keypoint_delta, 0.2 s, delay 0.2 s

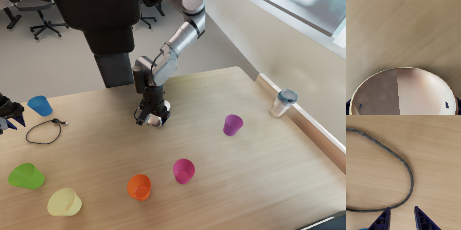R -632 568 396, 0 100 0, -86 0 -50, 29. L -72 626 482, -3 100 -7, -90 0 44, 80. Camera 645, 2 77 64, 100 -2 0

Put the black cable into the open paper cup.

R500500500496500498504500502 L498472502501499494492500498
